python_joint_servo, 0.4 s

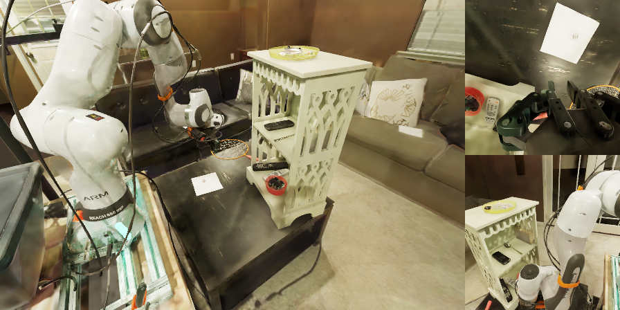R joints 43 41 -7 -122 -5 171 32, 475 342 273, 16 3 -99, -18 98 0, 28. Camera 117 -530 894, 39 72 -58, 87 -50 -4
arm.servo_j([0.752, 0.715, -0.125, -2.134, -0.083, 2.985, 0.565])
arm.gripper.move(0.028)

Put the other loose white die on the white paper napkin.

arm.servo_j([0.676, 0.369, -0.143, -2.281, -0.123, 2.810, 0.469])
